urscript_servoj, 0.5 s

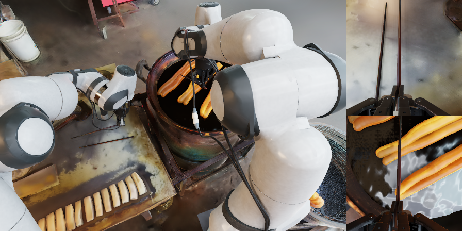R joints 4 12 -14 -115 1 121 -20, 550 -352 236, -11 -2 -99, 15 -99 0, 7. L joints 7 41 -34 -106 47 126 -142, 575 59 73, 2 28 -96, 100 -4 1, 7. Camera -7 -26 965, 51 -17 -84, -32 -95 0
servoj([0.0664, 0.2178, -0.2459, -2.0144, 0.0223, 2.1071, -0.3464]) # right
rq_move(235) # right
servoj([0.1218, 0.7197, -0.5870, -1.8481, 0.8278, 2.1941, -2.4854]) # left
rq_move(235) # left

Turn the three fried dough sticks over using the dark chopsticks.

rq_move(255) # right
servoj([0.0578, 0.8606, -0.5053, -1.7114, 0.8779, 2.1715, -2.4952]) # left
rq_move(255) # left
